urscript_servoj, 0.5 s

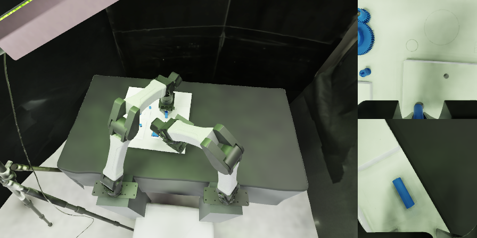R joints 54 104 68 -52 27 87, 220 -12 20, 38 -25 -89, -55 -84 0, 60. L joints -28 125 107 -61 -9 -26, 386 52 56, 24 5 -97, -1 -100 -5, 13. Camera -170 -43 932, 52 3 -86, 6 -100 1
servoj([0.9412, 1.8231, 1.1827, -0.9048, 0.4694, 1.5165]) # right
rq_move(49) # right
servoj([-0.4902, 2.1889, 1.8744, -1.0605, -0.1578, -0.4563]) # left
rq_move(210) # left

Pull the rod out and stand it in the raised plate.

servoj([0.9338, 1.8499, 1.1515, -0.8491, 0.4493, 1.5207]) # right
rq_move(50) # right
servoj([-0.4877, 2.2143, 1.8951, -1.0825, -0.1854, -0.5716]) # left
rq_move(255) # left
